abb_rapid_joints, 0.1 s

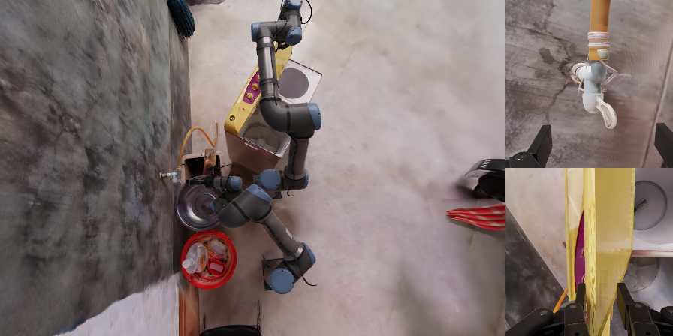R joints -181 -116 -55 -92 100 31, -99 -950 1147, 17 -11 -98, -83 53 -20, 30. L joints -145 -150 -98 49 131 60, 464 -324 839, 95 -20 -24, -29 -24 -93, 88. Camera 116 -1 2259, -2 -25 -97, -100 10 0
T_ROB_R: MoveAbsJ [-181.2,-116.3,-55.3,-92.3,100.2,31.2], vmax, fine, tool0;
T_ROB_R: g_MoveTo 29.8;
T_ROB_L: MoveAbsJ [-144.7,-149.6,-97.9,49.1,131.1,59.6], vmax, fine, tool0;
T_ROB_L: g_MoveTo 87.6;

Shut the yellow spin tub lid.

T_ROB_R: MoveAbsJ [-183.2,-114.8,-58.1,-90.1,102.3,29.4], vmax, fine, tool0;
T_ROB_R: g_MoveTo 30.2;
